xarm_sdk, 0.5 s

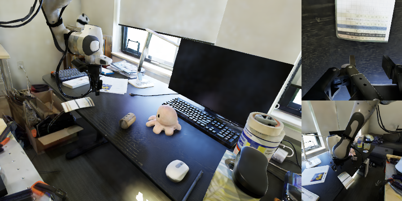R 547 296 58, 3 -2 -100, 20 98 -1, 49. Camera 43 -461 459, 73 53 -42, 64 -76 15
arm.set_servo_cartesian([546.8, 295.9, 57.9, -179.4, 1.8, 168.5])
arm.set_gripper_position(471)

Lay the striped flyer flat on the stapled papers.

arm.set_servo_cartesian([484.4, 323.6, 102.9, -160.7, 6.8, 187.4])
arm.set_gripper_position(430)
